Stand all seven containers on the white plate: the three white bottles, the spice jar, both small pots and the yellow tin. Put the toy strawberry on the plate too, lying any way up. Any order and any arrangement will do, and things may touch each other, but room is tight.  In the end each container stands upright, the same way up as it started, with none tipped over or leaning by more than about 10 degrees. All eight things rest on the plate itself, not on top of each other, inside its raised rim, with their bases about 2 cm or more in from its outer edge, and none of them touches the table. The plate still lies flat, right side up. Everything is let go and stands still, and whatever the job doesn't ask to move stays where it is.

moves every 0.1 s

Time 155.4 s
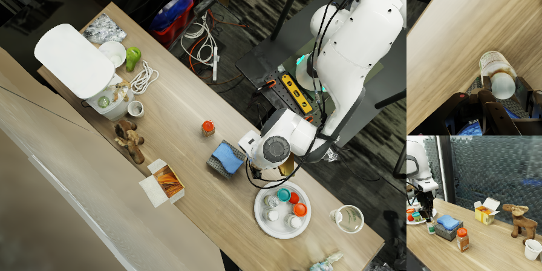C580 R549772272500600500496500400028e605637349

R501499500500500500472
R501499500500500500473
R501499500500500500473
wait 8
R500487500
R500474499
R504455488
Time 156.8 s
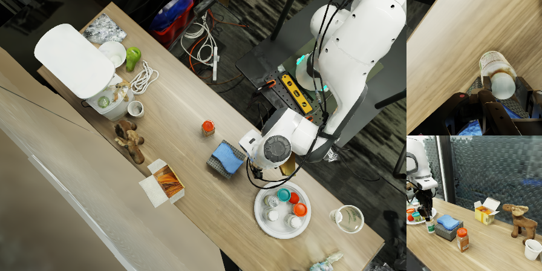C580 R549770273501600501496501400027e605636350

R507441477
R511446466
R514458460
R516473456
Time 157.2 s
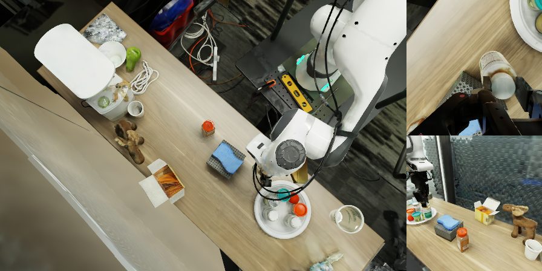C580 R553752264501600499497499400027e610635356

R511488465
R510494463
R509497459
R511497452
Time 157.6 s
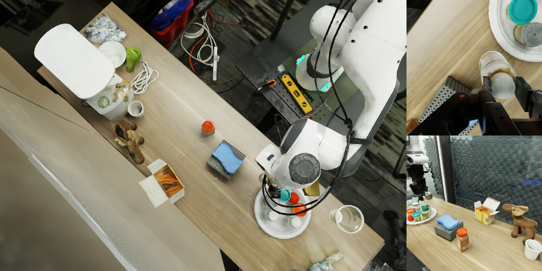C580 R558747255500600499497499400027e610635353

R508500458
R509500456
R510499454
R512497449
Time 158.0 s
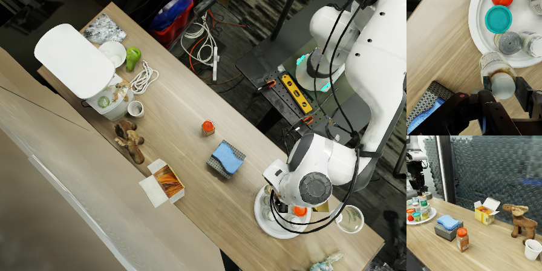C580 R562744245500600499498499400027e609637348

R509499457
R510499455
R510499454
R512498449
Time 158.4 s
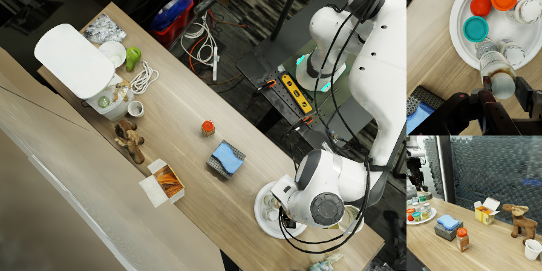C580 R566742236501600499498499400027e608638342

R510500457
R510506454
R510510453
R511512452
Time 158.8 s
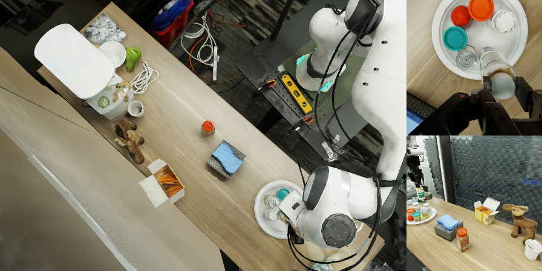C580 R571740224501600499497499400027e607642335

R509513456
R505520465
R501524474
R499526481501502502490
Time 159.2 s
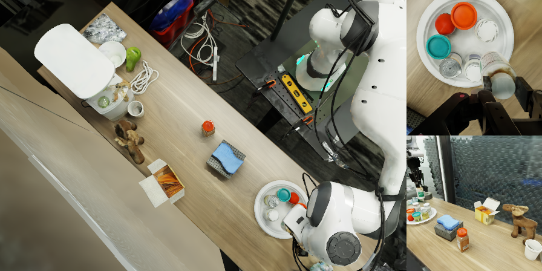C580 R574743217502600500497500400027e606645328

R498525484501502502490
R498522484500502502490
R498519483499502503490
R497518484499502503490
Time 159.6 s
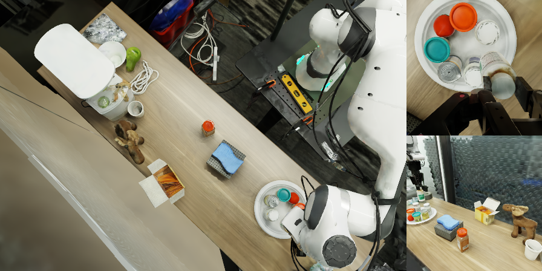C580 R574747216503600501497501400027e605647326

R497518485499502503490
R497519486499501503490
R496518486498501503490
R496516486498501503490
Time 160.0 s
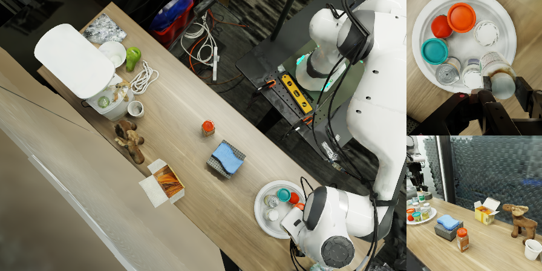C580 R574749216503600501497501400027e605648325

R496514487499501503490
R497512488499501503490
R497511488499501503490
R497511488499501503490
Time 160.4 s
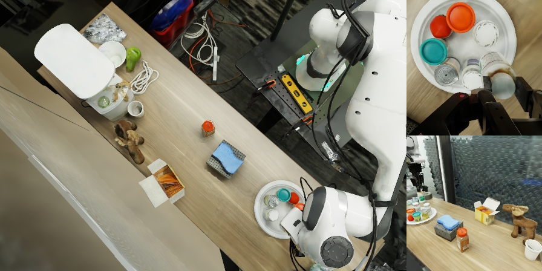C580 R574750215503600501497501400027e605648325

R497511488499501503490
R496510490499501503490
R496507493
R496503496
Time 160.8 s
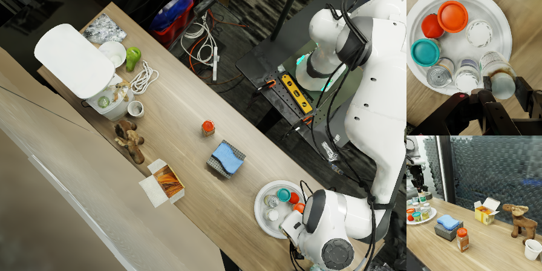C580 R574753213501600500496500400027e605649323

R497500499
R498498500
R499497501
R500498502
